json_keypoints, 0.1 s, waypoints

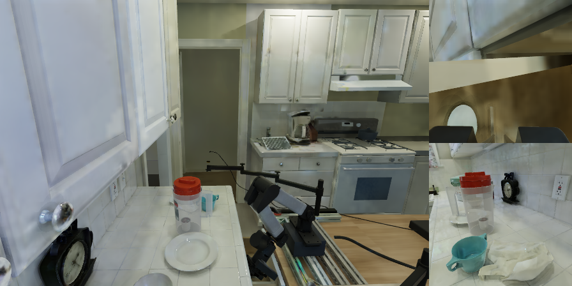R 298 79 52, 62 28 -73, 78 -16 61, 12. Camera 464 861 871, -6 -96 -26, -100 6 0
{"arm": {"points": [223.1, 45.1, 139.0, 285.4, 81.8, 41.9, 310.7, 76.7, 61.5]}}

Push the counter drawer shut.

{"arm": {"points": [204.2, 40.6, 156.6, 266.4, 78.1, 59.6, 292.4, 72.6, 79.9]}}
